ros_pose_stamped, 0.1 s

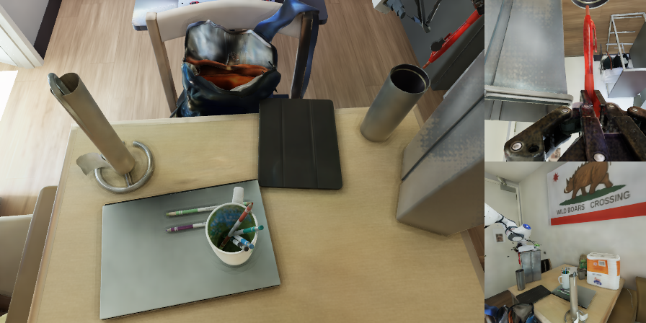R 623 355 369, 5 70 -71, -100 8 1, 10. Camera 1013 -17 667, -45 2 -89, 6 100 -1
pose: {position: {x: 0.6235, y: 0.3554, z: 0.3687}, orientation: {x: -0.624, y: 0.682, z: 0.263, w: 0.275}}
gripper: {position: 0.0098}

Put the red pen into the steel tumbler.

pose: {position: {x: 0.6177, y: 0.3536, z: 0.3686}, orientation: {x: -0.628, y: 0.681, z: 0.257, w: 0.276}}
gripper: {position: 0.0000}
